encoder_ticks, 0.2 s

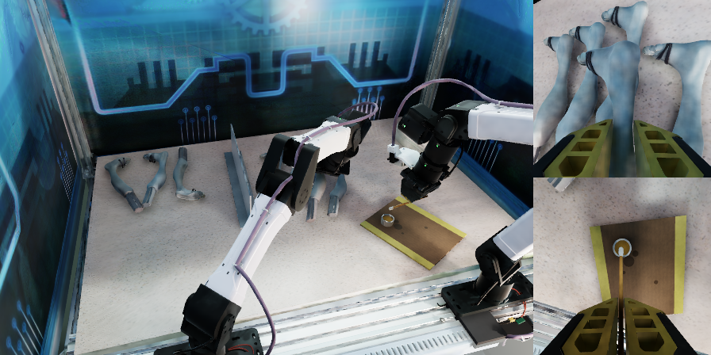R joints 22 71 54 -60 0 1, 220 -216 125, 20 8 -98, 38 -92 0, 3. L joints -48 150 137 -52 -30 -26, 459 -80 62, 62 7 -78, -19 -95 -24, 17. Camera -428 303 751, 77 -20 -60, -24 -97 1
2300,2853,2658,1364,2051,2056,3,1499,3759,3609,1452,1704,1756,17

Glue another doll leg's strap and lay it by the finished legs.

2300,2848,2655,1362,2048,2054,0,1491,3776,3610,1416,1673,1741,0
